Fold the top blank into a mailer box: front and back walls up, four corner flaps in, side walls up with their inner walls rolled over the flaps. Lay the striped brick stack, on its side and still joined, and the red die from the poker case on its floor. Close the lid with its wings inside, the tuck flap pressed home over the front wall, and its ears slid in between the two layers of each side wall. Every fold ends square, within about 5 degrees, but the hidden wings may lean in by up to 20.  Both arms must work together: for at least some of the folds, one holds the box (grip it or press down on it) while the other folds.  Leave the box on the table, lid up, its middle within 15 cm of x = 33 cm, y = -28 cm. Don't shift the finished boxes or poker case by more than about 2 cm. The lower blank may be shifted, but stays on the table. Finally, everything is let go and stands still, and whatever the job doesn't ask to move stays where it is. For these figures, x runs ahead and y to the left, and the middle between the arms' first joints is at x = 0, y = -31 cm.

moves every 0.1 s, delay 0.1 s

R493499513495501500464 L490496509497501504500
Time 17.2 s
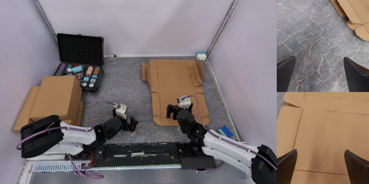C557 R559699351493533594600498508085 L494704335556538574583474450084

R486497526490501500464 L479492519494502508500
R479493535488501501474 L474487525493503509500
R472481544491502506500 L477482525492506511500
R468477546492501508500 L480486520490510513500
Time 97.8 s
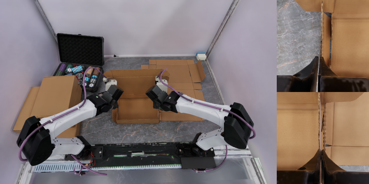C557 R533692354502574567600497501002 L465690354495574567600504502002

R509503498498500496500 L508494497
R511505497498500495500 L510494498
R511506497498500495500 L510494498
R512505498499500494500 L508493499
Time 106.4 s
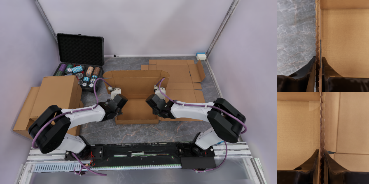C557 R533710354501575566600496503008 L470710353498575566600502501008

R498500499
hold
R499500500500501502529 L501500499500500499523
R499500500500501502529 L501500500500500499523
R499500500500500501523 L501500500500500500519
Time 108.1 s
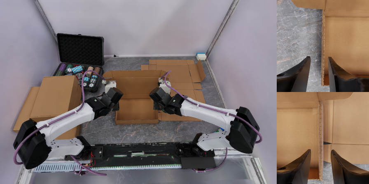C557 R536692352500574567600501499036 L466689351500573569600497503030

R541492505499513497500 L464487497497503504500
R544492508500514498500 L463487499498503503500
R548495507500514498540 L461487499499504503500
R549501504498513497540 L462492497497505504500
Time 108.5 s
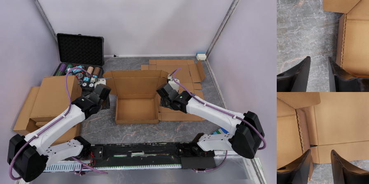C557 R545689354507574566599501488036 L455685351497573568600498507030

R548503503497512496536 L462497496496506505500
R548502504497511497510 L466499500495506505500
R547502503497510497506 L473500504495506504500
R545502503497509497500 L478500508495506504500
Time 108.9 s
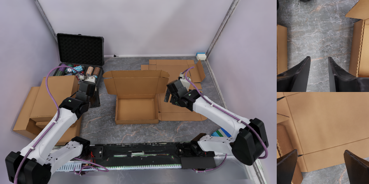C557 R561689357519574564595501470084 L441681352495573568600499509030

R544501500498510498500 L486499518496506503500
R544501498498510498500 L492495528498506503500
R540501497499509499500 L497490534500505502500
R538500492499509499500 L501486544503504501500
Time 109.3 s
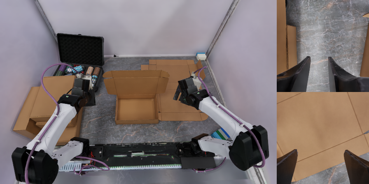C557 R574689358528575560591499459084 L435685354492578562600503509030

R537500487499508499500 L502484551505503501500
R536500485499508499500 L503484554506502501500
R538499481499509499500 L502485556506501501500
R538500478498509499500 L502485557506501501500
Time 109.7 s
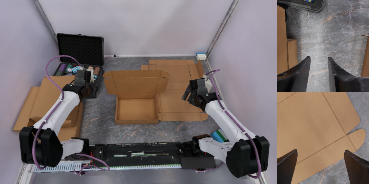C557 R588689355536574557584500446084 L435685366492580560600505508030

R536502476497509499500 L501485556506500501500
R537503473496509499500 L500485557505500501500
R536504472496509500500 L500486557505500501500
R535505473495509500500 L500486555505500501500
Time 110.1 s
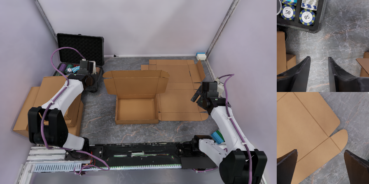C557 R600688349543573553576501435084 L435685380491580560600505509030

R532507471495508500500 L499488555505500502500
R529509470495508500500 L498489554504500502500
R525510470496507501500 L497489551504500502500
R521512467497508501500 L491492548503499503500
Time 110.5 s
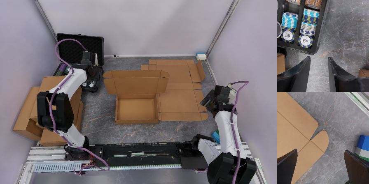C557 R612690341550574545566500425084 L436684395490579561599505510030

R517515465497508501500 L485496543502499503500
R513516466497507501500 L483497539501499503500
R512517465497507501500 L476502534500499503500
R512518464497507501500 L472504530500500503500
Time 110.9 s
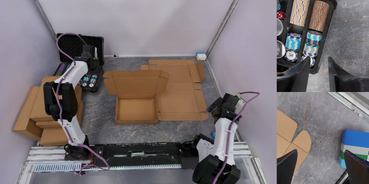C557 R619693331556574538556500417084 L432684408488578562599506512030

R511519464497508501500 L470506527499500503500
R511519463498508501500 L467507527
R511518466498507501500 L467507528500501502500
R511517468499506501500 L469507526
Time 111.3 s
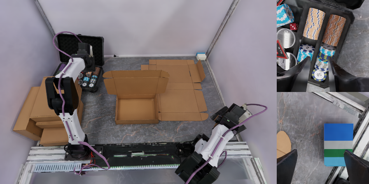C557 R623699318560575529544500410084 L422688415484578560598508516030

R508511480 L478503521501502502500
R505504494500497500500 L483501519501503502500
R502499503500494499500 L486499518502503502500
R502498506501495498500 L486498519502503501500
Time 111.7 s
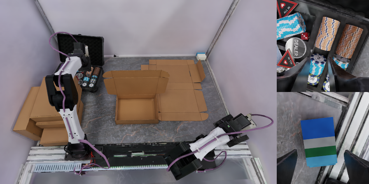C557 R626703310561575523536499407084 L415692418482579558598510517030

R502498504500496499500 L484500517
R502498504500497499500 L485499516
R502498503 L489499513
R502499503 L491498512
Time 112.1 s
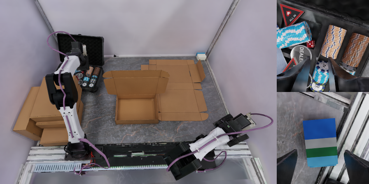C557 R626703310561575525538499408084 L411693422482579559598510517030

R502498503 L492498512
R501498502 L491498512501502501500
R501498501 L492498511
R501498501 L494497509
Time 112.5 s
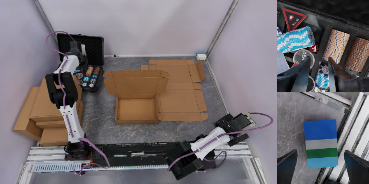C557 R626703311561575525540499408084 L409694424482579559598510517030

R501498500 L496497507
R501498500 L497497505
R501498500 L497497505
L497497505
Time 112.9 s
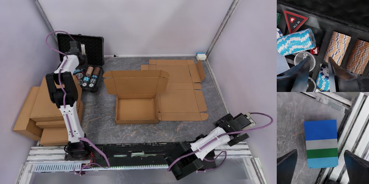C557 R626703311561575526540499408084 L408694425481578559598510517030

L497497505
L497497504
L498499502
hold
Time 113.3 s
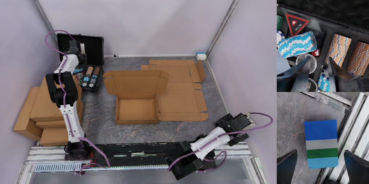C557 R626703311561575526540499408084 L407693426482578560598511516030

hold
hold
hold
hold
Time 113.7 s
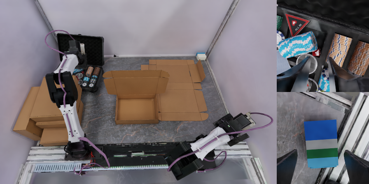C557 R626703311561575526540499408084 L407693426482578559598511515030

hold
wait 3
R503502501500498500500 L497503500500499500500
R507503502500495500500 L493507499500498500500
R507509503500494500500 L491511499500497500500
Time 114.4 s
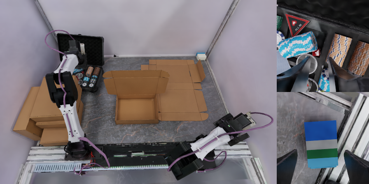C557 R626702311561575526541499409084 L407693426482578560598511515030

R506513502500493500500 L490515499500496500500
R503518502501494499500 L493516500501496500500
R500523500500496500500 L496517499500497500500
R497527499 L498517498500497500500
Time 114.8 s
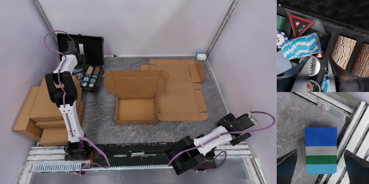C557 R629703312561574530545499411084 L405694426481578560598511517030

R497524499 L498516498500497500500
R497521499 L498516497500497500500
R497520499 L498515497499497500500
R496520498 L498514497499497500500
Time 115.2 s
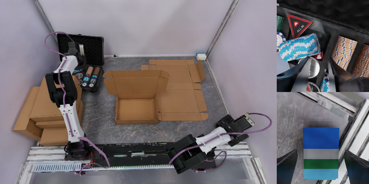C557 R629708312560574530546499411084 L405696426481578560598511517030

R495521498 L498514497499496500500
R495519498 L498513497500496500500
R495516498 L498511497500497500500
R495513498 L498511497499497500500
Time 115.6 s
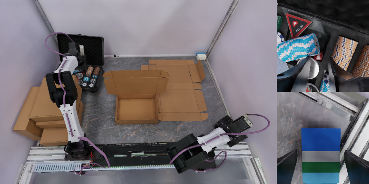C557 R629710313560574531546499411084 L405697427481578560598510517030

R494512498 L497510496499497500500
R493513497 L497510497499497500500
R493513497499500502493 L497509497
R494511497499500502493 L498507497
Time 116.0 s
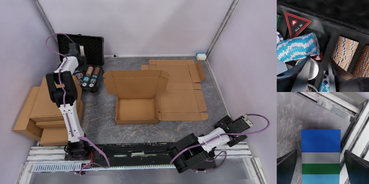C557 R630711313561573531546499411084 L405698426481578560598510518030

R497506499500500501486 L498503499
R500501499500500500486
R500500500500500500486
R500500500500500500486
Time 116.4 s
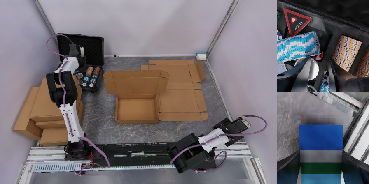C557 R628714312559575530546499411066 L405700426480579559597510520030

R499501499500500500489
R500500500500500500493
R500500500500500500493
R499502499500500501493
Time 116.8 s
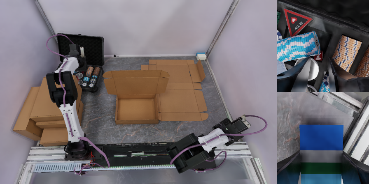C557 R628714312559575530547499411064 L405700426480578559597510520030

hold
hold
hold
hold
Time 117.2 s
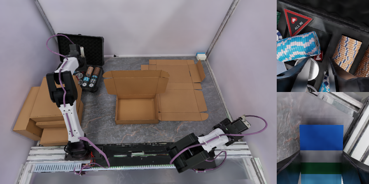C557 R628714312559575530547499412064 L405700426480578559597510520030

L498501500500499501500
L497503499500498501500
L497505500
L498507500
L498508500
L499510499
